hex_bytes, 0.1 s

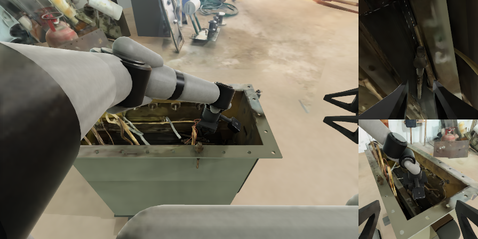R 359 285 312, -85 17 49, 50 1 86, 89. L 96 529 445, -14 99 5, -34 0 -94, 29. Base. Camera 1086, 0 72 70, 100 0 0

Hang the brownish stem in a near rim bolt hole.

80080080080080080003880B7DD8198157F5806AA5800800800
